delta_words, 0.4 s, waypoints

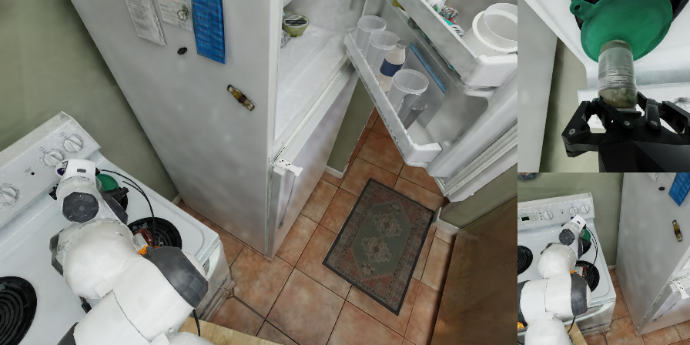R -607 728 461, -60 54 59, -71 -2 -70, 72. Camera 878, 0 84 55, 100 0 0

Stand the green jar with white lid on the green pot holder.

R left 12 down 15 near 16 ccw 2 tipright 1 close 39
